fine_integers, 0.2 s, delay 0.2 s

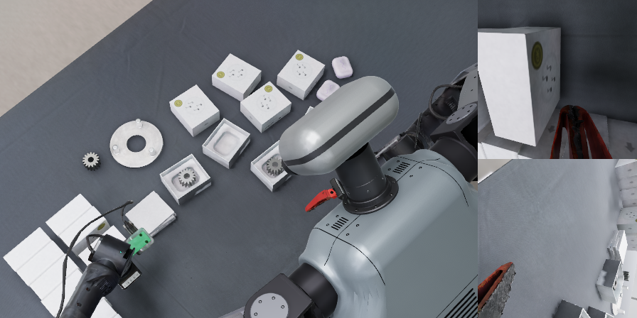R 143 -56 99, 18 79 -58, 44 46 77, 91. L 362 371 96, 25 1 -97, -97 -5 -25, 0. Camera -81 399 1390, 32 -28 -90, -66 -75 0
14347,-5563,9905,-7589,-26418,-14190,9112,36168,37102,9638,-21333,20359,-2581,0

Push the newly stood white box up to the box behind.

14348,-5565,9892,-7594,-26418,-14189,9155,36692,37133,7064,-21367,20309,-2625,0
